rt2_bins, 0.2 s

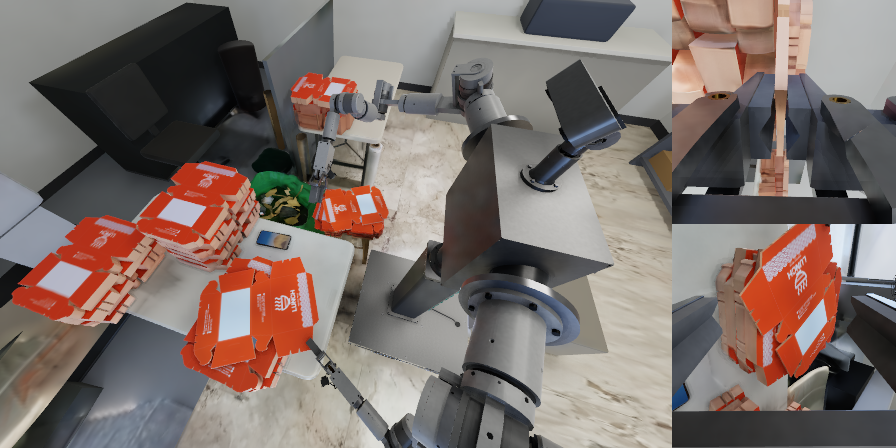R 451 -50 396, -1 78 -62, -1 62 78, 72. L 330 374 193, 88 -48 -3, 2 -3 100, 6. Camera 230 406 1051, 16 -50 -85, -96 -29 0

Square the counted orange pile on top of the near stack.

0 128 128 128 128 128 128 0 129 106 133 129 131 156 255
